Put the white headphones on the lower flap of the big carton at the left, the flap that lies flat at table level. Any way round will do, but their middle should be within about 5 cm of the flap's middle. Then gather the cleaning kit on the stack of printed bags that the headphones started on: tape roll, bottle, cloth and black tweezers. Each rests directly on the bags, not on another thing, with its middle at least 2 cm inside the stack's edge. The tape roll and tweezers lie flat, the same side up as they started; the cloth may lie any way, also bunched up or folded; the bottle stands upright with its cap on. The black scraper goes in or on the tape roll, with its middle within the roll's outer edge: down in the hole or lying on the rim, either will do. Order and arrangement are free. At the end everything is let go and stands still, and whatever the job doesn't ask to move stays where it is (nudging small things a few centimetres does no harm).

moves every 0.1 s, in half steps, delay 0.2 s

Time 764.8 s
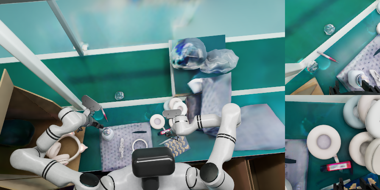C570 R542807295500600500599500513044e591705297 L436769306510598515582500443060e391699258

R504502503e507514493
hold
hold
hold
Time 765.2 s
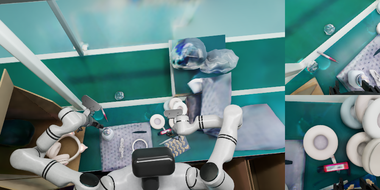C570 R543808296500600500599500513044e592706296 L436769306510598515582500443060e391699258

hold
R502506502500500500476
R501510504500502500476
R502512502500502500484
R500512502
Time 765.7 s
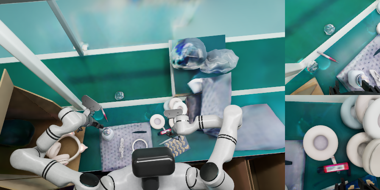C570 R543809296500600500599500512022e592707295 L436769306510598515582500443060e391699258

R502512502500502500500
R501512504
R502512502
R499512504498502500500
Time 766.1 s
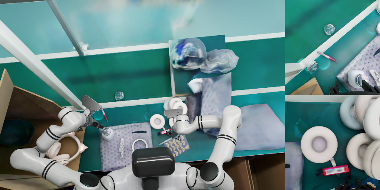C570 R544811297500600500599500511021e592708295 L436769306510598515582500443060e391699258

R500512502
R500512500e503520492
R500514500e504522490
R502514500500502500500
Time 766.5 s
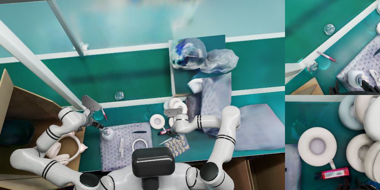C570 R544813298500600500599500511021e592710295 L436769306510598515582500443060e391699258

R500512500
R500512498
R500512498
R500508500
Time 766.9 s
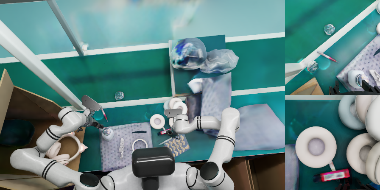C570 R544816298500600500600500510021e592713294 L436769306510598515582500443060e391699258

R500506500
R500506498
R500506498
R500506498
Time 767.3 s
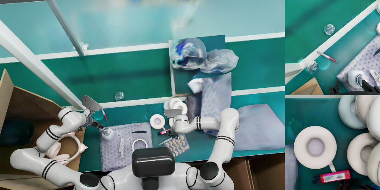C570 R544817298500600500600500510021e592714294 L436769306510598515582500443060e391699258

R500506500
R500506498e501514492
R500500500
hold
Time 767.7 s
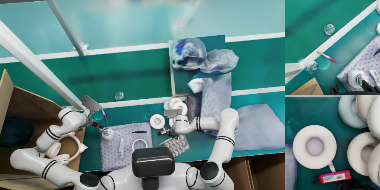C570 R544818298500600500600500510020e592715293 L436769306510598515582500443060e391699258

R500498500
hold
R500502500
R500504500
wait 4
R500504500500500500481
R500504500500500500481
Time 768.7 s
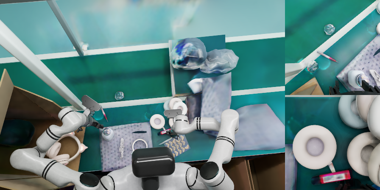C570 R544818298500600500600500510020e592715293 L436769306510598515582500443060e391699258

R500502498500500500490
R500502498500500500492
R500502498500500500492
R500502498500500500492
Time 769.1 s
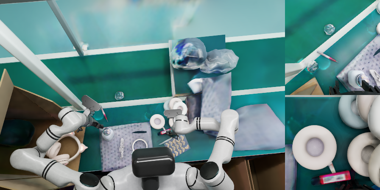C570 R544818298500600500599500510009e593715292 L436769306510598515582500443060e391699258

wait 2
R509496493
R516492488
R514466490
R505442497
R477430494
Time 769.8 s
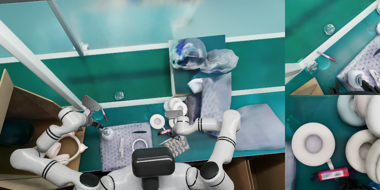C570 R546816296500600499600500510009e593714293 L436769306510598515582500443060e391699258

R456430483
R437458475
R431486474e436528520
R429498474e431538515
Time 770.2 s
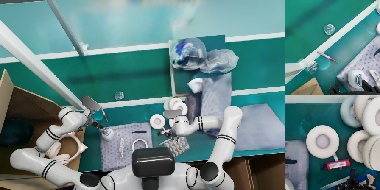C570 R537803292500600500600500509009e587711296 L436769306510598515582500443060e391699258

R427498474
R427498474
R427498474
R428498472
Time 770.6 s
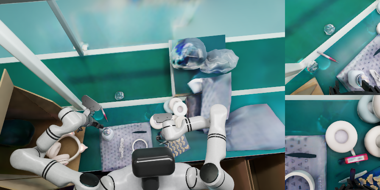C570 R523803287500600500600500509009e573715299 L436769306510598515582500443060e391699258

R428498472
R430498472
R430500472e425520486
R430500472e426518484
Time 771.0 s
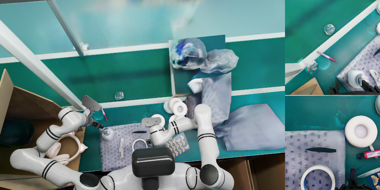C570 R511803282500600500600500509009e560718299 L436769306510598515582500443060e391699258

R434500471
R459498481
R474514488
R481526493
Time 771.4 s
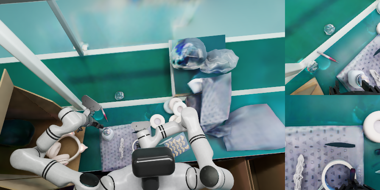C570 R498804277500600500600500510009e548720296 L436769306510598515582500443060e391699258

R479528490
R483522493e478490496
R488514496e483482503
R496510501
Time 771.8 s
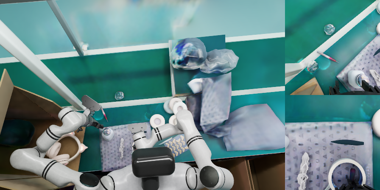C570 R495809276500600500599500510009e544721295 L436769306510598515582500443060e391699258

R499512504
R500514502
R498514500
R500514500e493488503
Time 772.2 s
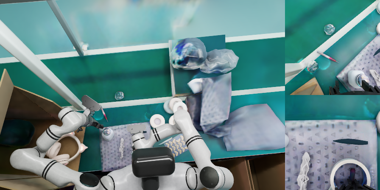C570 R495811276500600500600500510009e543720295 L436769306510598515582500443060e391699258

R500514500e491486505
R499506504
hold
hold
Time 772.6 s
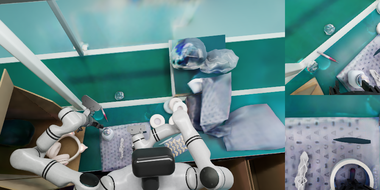C570 R495814276500600500599500510009e542719295 L436769306510598515582500443060e391699258

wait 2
R500500502500500500514
R500500502500500500512
R500500500500500500509
hold
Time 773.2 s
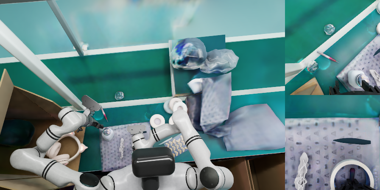C570 R495814276500600500600500510019e542719295 L436769306510598515582500443060e391699258

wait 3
R500478500
R500458500
R506430511
R515414517
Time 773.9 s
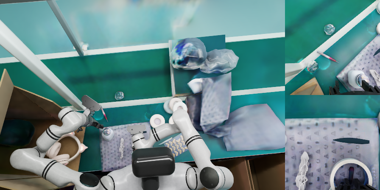C570 R495808276500600499599500510019e543715297 L436769306510598515582500443060e391699258

R533410536
R547414548
R552422555
R549428549
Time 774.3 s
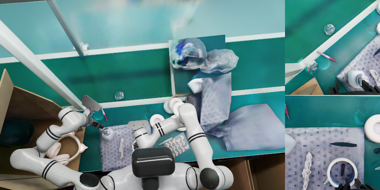C570 R501790282500600500599500511019e550706301 L436769306510598515582500443060e391699258

R539446537
R528462527
R514482512
R505494505
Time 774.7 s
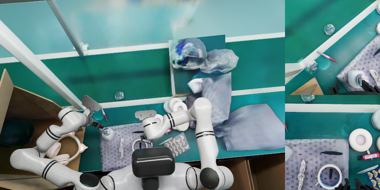C570 R508781288500600500599500510019e557700304 L436769306510598515582500443060e391699258

hold
hold
hold
hold
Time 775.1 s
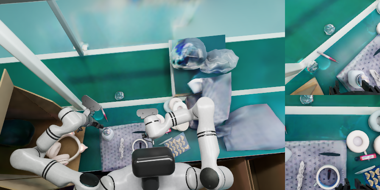C570 R508780289500600500600500510019e558699304 L436769306510598515582500443060e391699258

hold
hold
hold
hold
